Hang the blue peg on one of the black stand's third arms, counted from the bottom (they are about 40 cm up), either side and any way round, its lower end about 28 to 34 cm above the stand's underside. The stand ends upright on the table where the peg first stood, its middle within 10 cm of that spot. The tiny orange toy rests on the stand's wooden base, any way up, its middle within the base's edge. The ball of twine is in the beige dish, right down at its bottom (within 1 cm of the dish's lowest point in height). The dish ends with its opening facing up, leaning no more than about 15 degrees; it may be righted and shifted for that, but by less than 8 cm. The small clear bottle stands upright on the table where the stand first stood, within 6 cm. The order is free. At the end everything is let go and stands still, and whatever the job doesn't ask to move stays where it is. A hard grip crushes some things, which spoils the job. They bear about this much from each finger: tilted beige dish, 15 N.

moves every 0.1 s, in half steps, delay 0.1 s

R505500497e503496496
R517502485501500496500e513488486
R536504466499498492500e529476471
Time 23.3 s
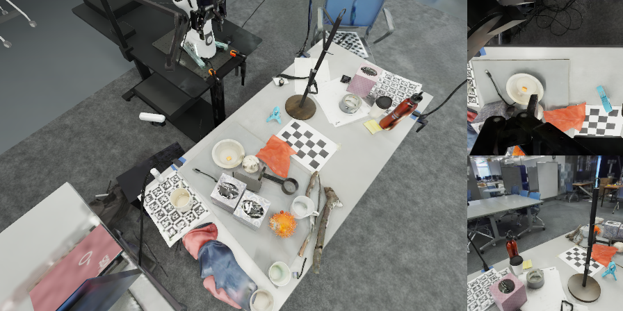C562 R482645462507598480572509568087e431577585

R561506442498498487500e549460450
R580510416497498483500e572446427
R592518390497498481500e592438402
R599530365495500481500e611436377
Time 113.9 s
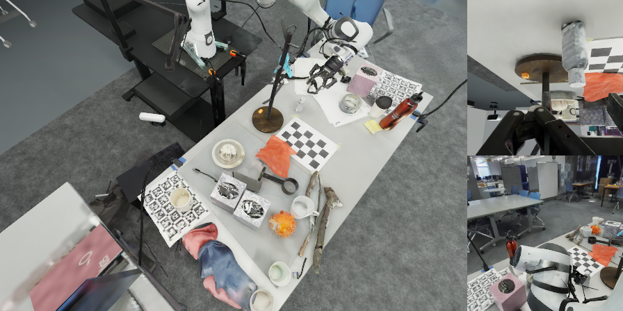C562 R601719467435560454558500418062e542644546

hold
hold
hold
hold
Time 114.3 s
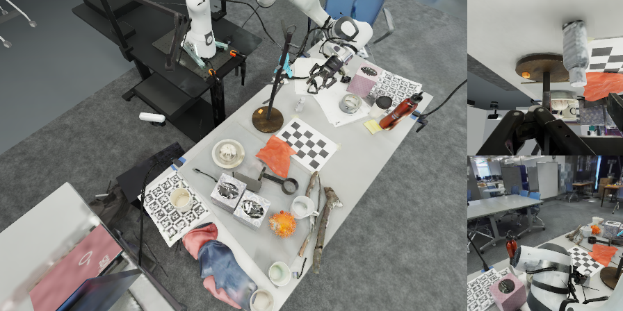C562 R601719467434560454558500418062e542644546

hold
hold
hold
hold
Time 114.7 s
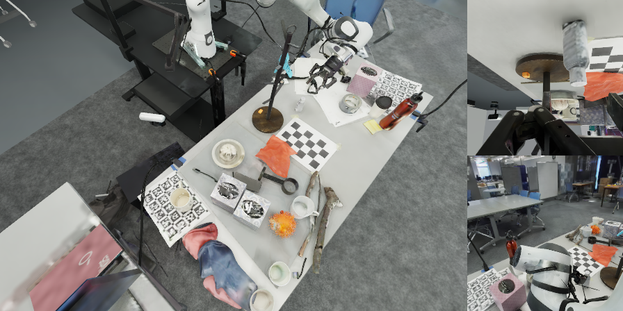C562 R601719467434560454558500418062e542644546

hold
hold
hold
hold
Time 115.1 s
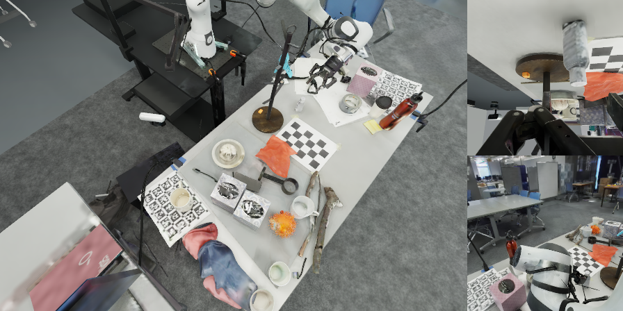C562 R601719467434560454558500418062e542644546

hold
hold
hold
hold
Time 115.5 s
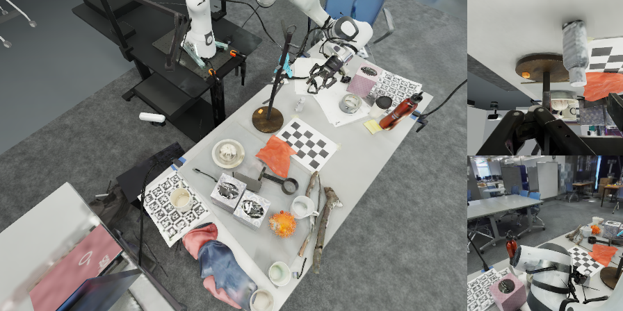C562 R601719467434560454558500418062e542644546

done
